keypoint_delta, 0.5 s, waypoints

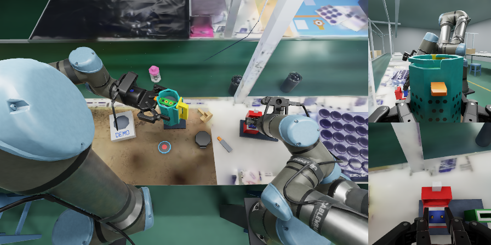R 298 652 301, 8 86 50, 99 0 -15, 30. L -44 516 282, 93 0 -37, -37 0 -93, 69. Camera 749, -1 91 41, 100 1 0

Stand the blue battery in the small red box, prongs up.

R501534501530499495471499504 L500500500515500537486500463
